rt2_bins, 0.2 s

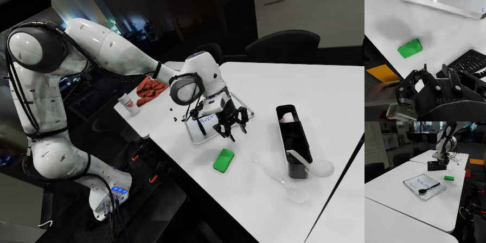R 497 -361 123, -7 -27 -96, 94 -34 2, 53. Camera 217 -627 620, 29 72 -63, 65 -63 -42

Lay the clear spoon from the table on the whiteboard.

0 126 106 121 118 132 131 101
